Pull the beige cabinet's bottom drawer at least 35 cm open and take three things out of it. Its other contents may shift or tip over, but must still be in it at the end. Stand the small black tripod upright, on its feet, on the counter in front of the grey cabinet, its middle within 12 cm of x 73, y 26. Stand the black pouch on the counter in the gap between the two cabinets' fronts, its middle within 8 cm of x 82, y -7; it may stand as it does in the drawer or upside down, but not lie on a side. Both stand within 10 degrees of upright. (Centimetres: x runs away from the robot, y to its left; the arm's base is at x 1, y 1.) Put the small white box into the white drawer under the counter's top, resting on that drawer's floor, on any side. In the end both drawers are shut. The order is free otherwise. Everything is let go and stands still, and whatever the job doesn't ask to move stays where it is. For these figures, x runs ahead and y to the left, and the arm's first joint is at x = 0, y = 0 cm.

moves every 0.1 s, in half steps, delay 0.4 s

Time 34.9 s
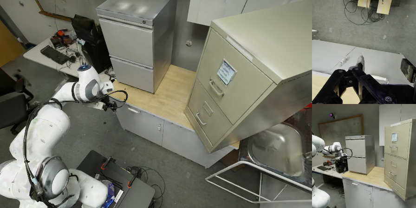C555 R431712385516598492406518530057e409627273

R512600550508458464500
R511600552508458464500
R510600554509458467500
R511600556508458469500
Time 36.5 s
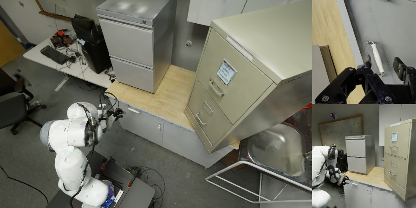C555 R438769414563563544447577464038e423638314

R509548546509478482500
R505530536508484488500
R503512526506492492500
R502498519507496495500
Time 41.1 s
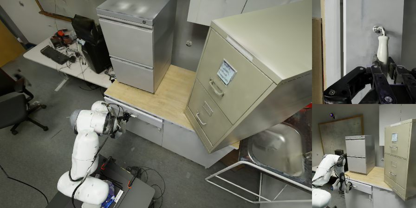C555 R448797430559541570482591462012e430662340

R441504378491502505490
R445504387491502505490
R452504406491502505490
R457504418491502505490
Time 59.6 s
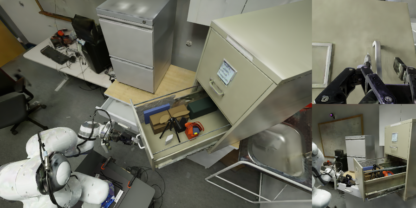C555 R475720334596509473490599496039e409627270

R495362460498478550500
R525364470503476550500
R551370482505474545500
R563374497507472537500
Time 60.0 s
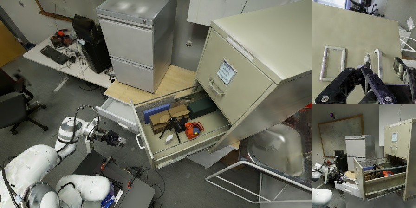C555 R459707329593525475471595488039e408633245

R572382512509470533500
R572384521509470531500
R576384527510468529500
R577382530509468528500e545508495
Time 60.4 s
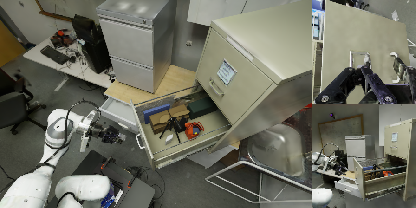C555 R464686326588545484453587487039e413646221

R584386534509468528500
R588392538508468530500
R600412546508468530500
R612428554507466532500
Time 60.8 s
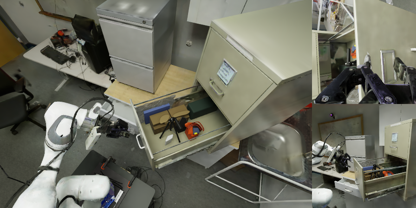C555 R477669328582558498443581486039e418653214

R617472561503468530500
R619506566502470528500
R608542565500474524500
R599562563499478521500
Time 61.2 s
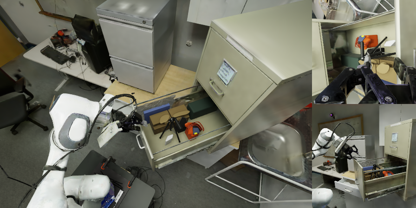C555 R493654330572568512434573483039e425653214

R580560556497480516500e543478540
R565550549498482513500e535480537
R543530540498484508500
R527516535499486506500
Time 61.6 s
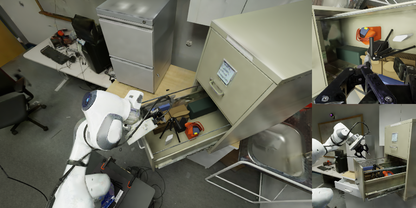C555 R513657336560577521426564478039e434651219

R509502531498488504500
R498496528499490502500
R492492527499490502500
R491492524501490503500
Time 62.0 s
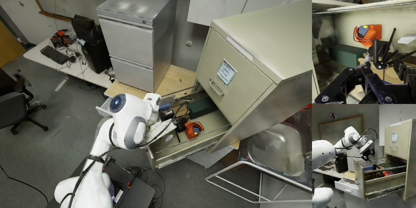C555 R524666340554581523423559474039e439649222

R491492524501490503500
R489492523501490503500
R490496522501492503500
R490498515500494504500
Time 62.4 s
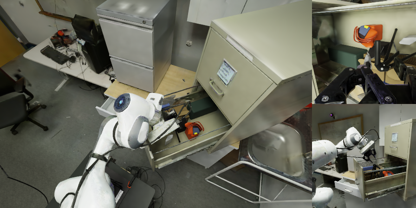C555 R526667341553581523423558473039e440648223

R494500508
hold
hold
hold
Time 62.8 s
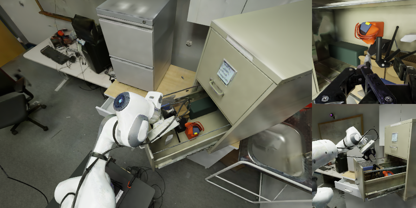C555 R526666343553581524424558471039e440648224

hold
hold
R518542504498498499500
R536580508496496498500
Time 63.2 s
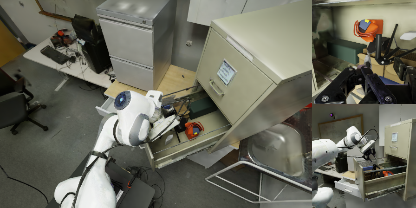C555 R525666344551582525424557470039e441648225

R551606518497494496500
R558614523498496495500
R548594525498496495500
R537574524498498495500
R526548519499500493500
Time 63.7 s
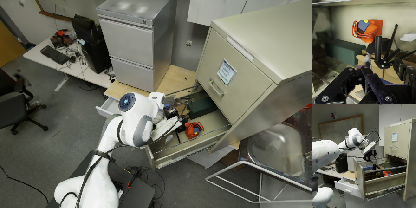C555 R527669344550583525423556469039e441648225

R519534516499500493500
R512522512501502494500
R506516510501502494500e498494508
R503510508501502494461e496494505
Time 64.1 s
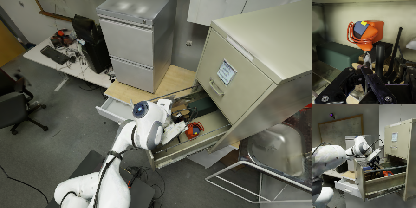C555 R535685347549583526423555467039e445648227

R502508505501502494461
R501508503500502496464
R500506500500504496473
R500506500500504496482
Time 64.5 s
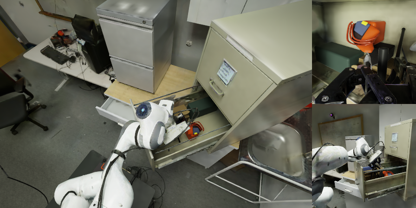C555 R538689349549583526424555466037e446647229

R500506500500504496484
R500506500500504496484
R498506499500502496484
R498506499
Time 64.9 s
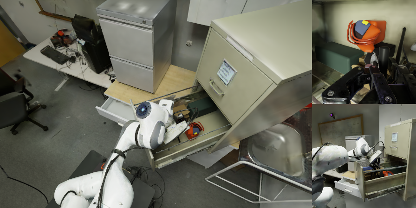C555 R538689349549583526424556466017e446646229

R496506498
R495506497
R495506497
R495458497
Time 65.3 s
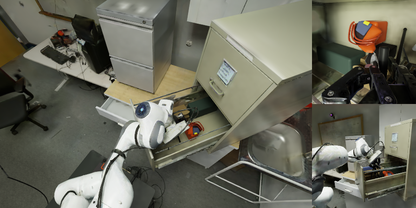C555 R538689349551582525425557467017e446646230

R495408497
R495360497
R496322498
R497306496
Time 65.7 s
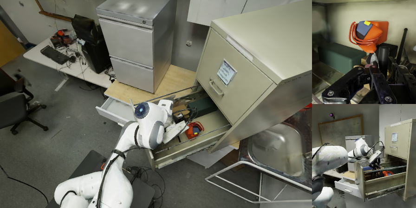C555 R539689350552581525425558467017e446646229

R492304498498498504490
R484308497496498505490e488458563
R478310496496498505490e483454572
R470310492493500505490
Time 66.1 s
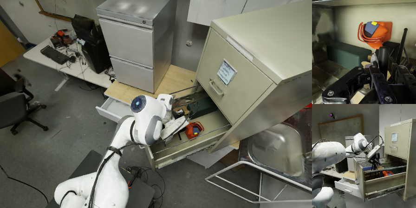C555 R538674349554581525425559469017e444645231

R466310493493500505490
R457312497493500505490
R447312504496498505490
R436336518496498505490
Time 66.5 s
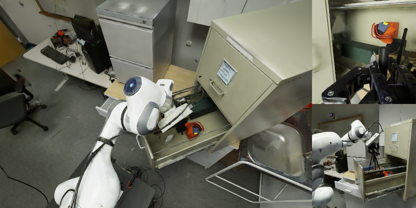C555 R536650347555580523425559470017e442640237

R426358529496498505490
R433392530497496505490
R440414524497494505490
R457438511497494505490
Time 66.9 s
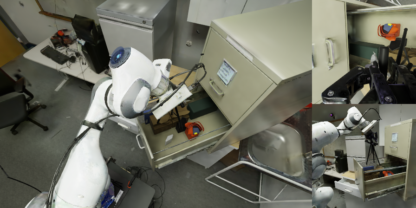C555 R532630347555581520424559471017e440635246

R470452497499492506490
R478464490501490507490
R482470487503490508490
R484472488503490508490
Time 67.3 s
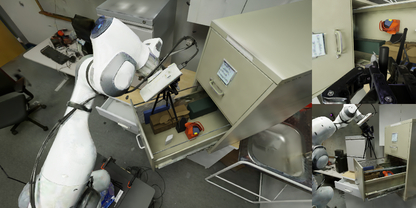C555 R525615352556581517424559473017e436631258

R484474488503490508490
R485474490502490505490
R489478495503494504490
R495484497
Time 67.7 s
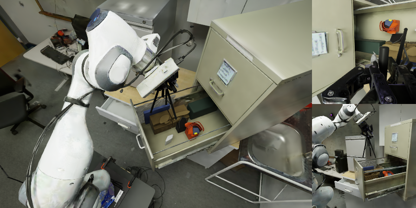C555 R523613353557581516424559472017e435630262

R498494499
hold
hold
hold
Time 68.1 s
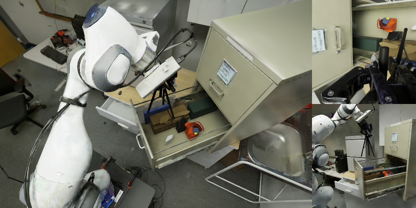C555 R521610352553582519423557470017e436630262

hold
hold
hold
hold
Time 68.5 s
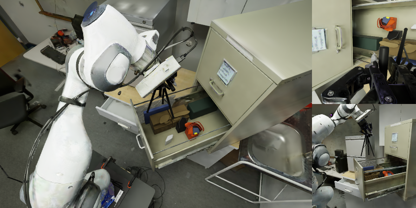C555 R521609352553583519423556470017e436630262

R466490530
R431478560
R400482592
R383486610
R380500616503506499490
R386510614503508499490
R390514609504508500490
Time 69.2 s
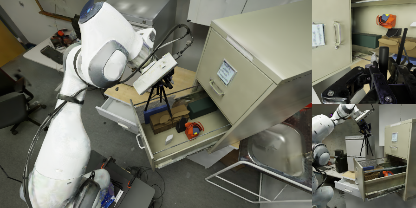C555 R516609356552583520424556468017e435629265

R392514606504506500490
R393514604504506500490
R392512606506506501490
R394516606506506501490
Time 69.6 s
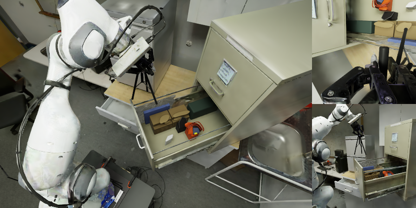C555 R500609372553582520424557468017e430628273

R397518608504506500490
R403528611505506498490
R408536613505506498490
R419552614505506498490
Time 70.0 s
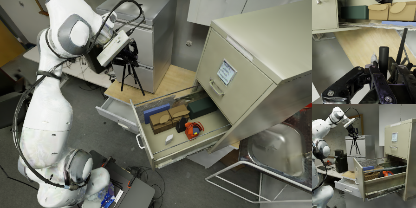C555 R481614392552583521424556469017e424628285

R429562615507506499490
R446578614508504497490
R458588611508504497490
R473602602509502500490
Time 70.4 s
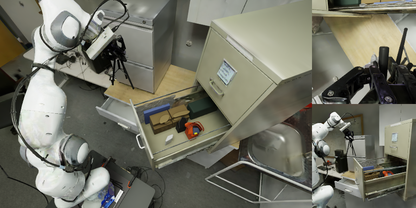C555 R467619406552583521423556469017e418630295

R481614595508502502490e500512524
R491624589507502503490
R496628582507500503490
R497628581508500502490
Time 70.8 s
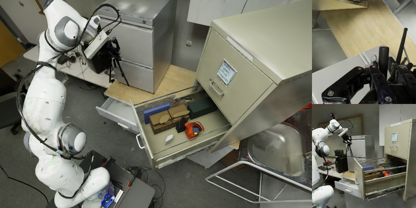C555 R455634425553582520424557469017e412634307

R491630578507500503490
R487632578507500503490
R486632580507500503490
R487630583507498503490
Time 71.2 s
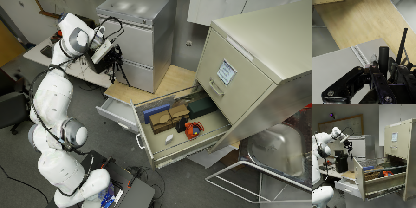C555 R453651437554582520424557469017e410637312

R487630583507498503490
R488628581507500503490
R489628579507500503490
R490618566507500503490
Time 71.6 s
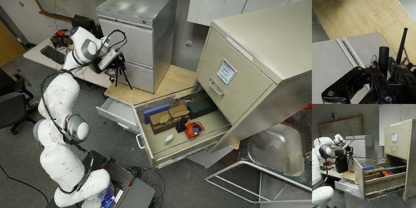C555 R452675451554582520424558469017e408641320

R491608556507500503490
R493594539507502503490
R493588523507502503490e511512514
R492572512507500503490e512502503
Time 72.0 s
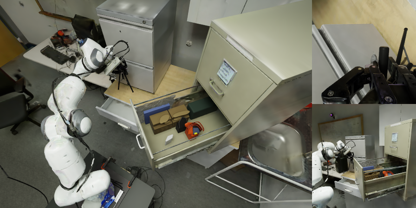C555 R451694461553582521424557468017e407648328

R496556505508500502490
R498538499507500499490
R495526497507500499490
R493522497506500501490
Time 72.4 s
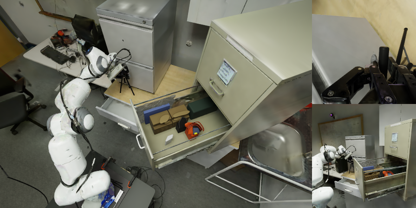C555 R451714467553582521424557468017e406655334

R495520497506500501490
R495518497507500499490
R496516498507500499490
R495510497505500498490
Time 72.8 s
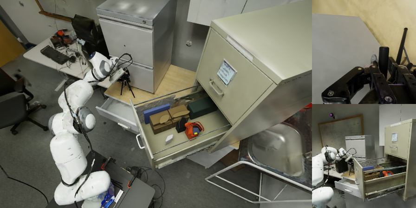C555 R451723468552583521424556469017e407656336

R495510497
R493510497
R493510497
R493510497504500500514
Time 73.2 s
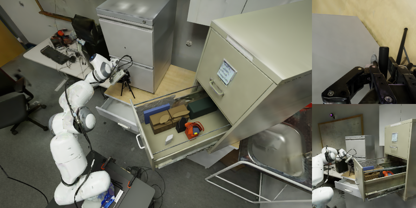C555 R451726468552582521424557469017e407656336

R493510497504500500514
R493510497504500500514
R495508496504498500507
R498500495
R500494491
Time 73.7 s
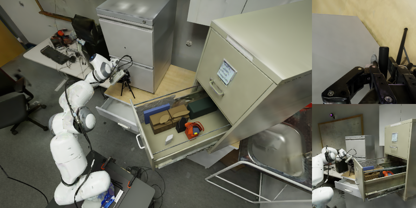C555 R451726468553582521424557469020e407656336

R500490491
R500488491
R498492495
hold
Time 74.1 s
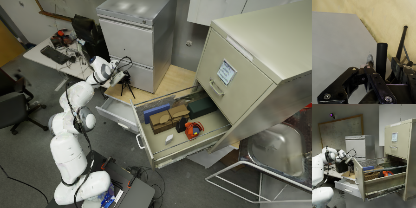C555 R450729469553581523424558470030e407656336

hold
R502506501
R501504503
R503502504
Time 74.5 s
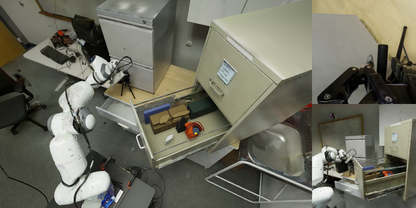C555 R450727468552582524424557470030e407654334

R502500505
R502500505
R502500505
R502500505
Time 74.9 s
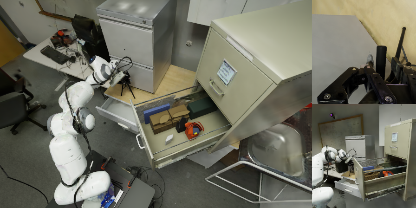C555 R450727467552582523424557470030e407654334

R502500505
R502500505
R502500505
R502500505
R502500505
R500500504
R495480482
R491462458
R481424433499506502520
R472394407497510505520
R488380381497522512518
R508378364497530516509
R524384356498536519500
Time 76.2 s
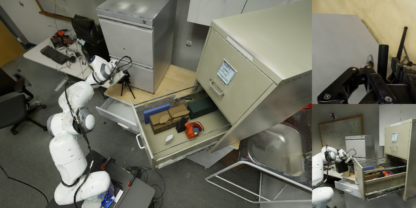C555 R450725467553581524424558470031e407653333

R532394354499538521500
R532402355498540523500
R525408359498540528500
R519410363498540528500
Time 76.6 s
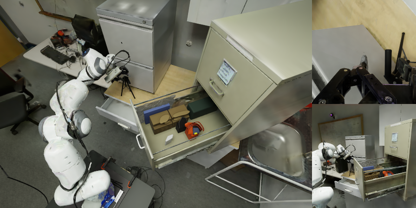C555 R449709459553582522422557475051e408646325

R517408366500540529500
R518404371500540529500
R518402375500540529500
R523404378500540529500
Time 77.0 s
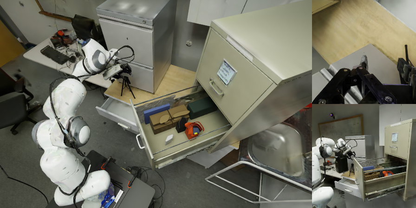C555 R458690442550585513415551490051e412638314

R526406381500540529500
R534418379500542529500
R539428377500544529500
R550450373501546529500
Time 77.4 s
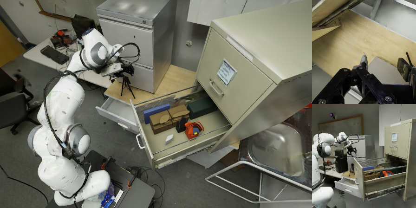C555 R465672423542591504410542510051e416633304

R558468370501548529500
R564498371501548529500
R567520375502546528500
R568548382504544529500
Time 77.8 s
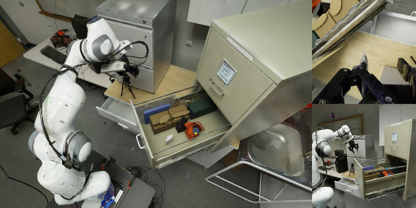C555 R474658405533594498410532529051e420631299

R563570386504542529500
R562586390504542529500
R562592399507540528500
R563596406509538527500
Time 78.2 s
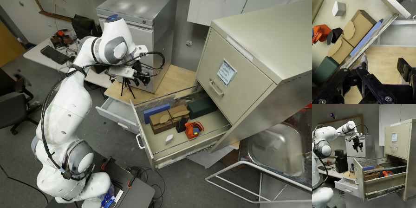C555 R489654387524597493417524550051e425630294

R565596411510538525500
R564596413510538525500
R565594416511538523500
R564594418511538523500
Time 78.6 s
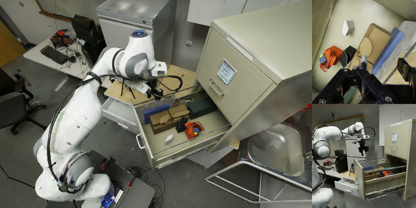C555 R502662372514598489426518565051e428629288

R565596420511538523500
R553610435510534520500
R545624448507528517500
R518626471505518513500
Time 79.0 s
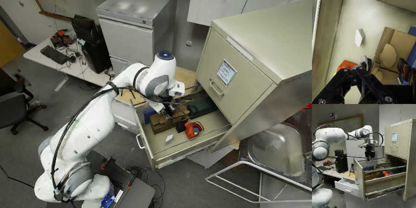C555 R517674357504599489439511578051e431629283

R495620491504508511500
R482594505505504509500
R476570508507502508500
R478542509507502508500
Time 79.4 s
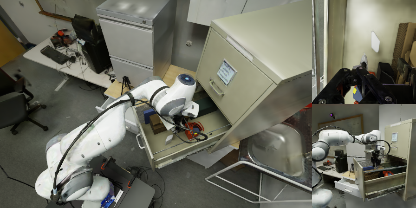C555 R530689343495600493455504589051e433629283

R478526509507502508500
R478516509507502508500
R480512510508502506500
R480512510508502506500
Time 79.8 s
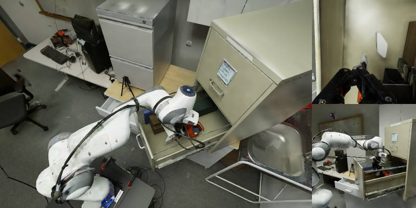C555 R531702341494600492456504590051e434629284

R481510507506502505500
R485506504505502504500
R490502502
R495500502
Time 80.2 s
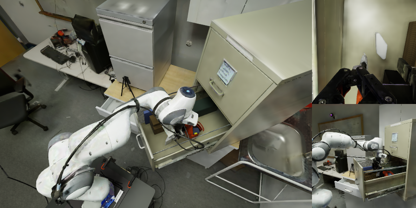C555 R531703342493600493456504590051e434629284

hold
hold
hold
hold
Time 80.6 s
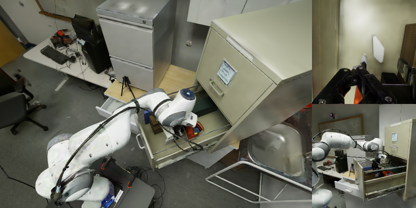C555 R529705342491599495457500590051e434629283

hold
hold
R499544497498498499500
R496590494498496499500
